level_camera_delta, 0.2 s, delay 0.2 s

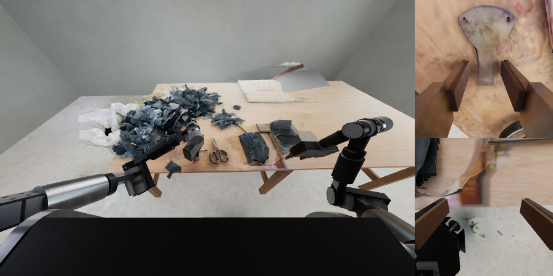R 479 554 344, -1 97 24, 100 2 -2, 74. L -77 643 401, 0 100 0, 48 0 88, 32. Base. Camera 656, 0 75 67, 100 0 0

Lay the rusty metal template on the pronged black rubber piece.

R500500500 L499498499500500500468 B500500500
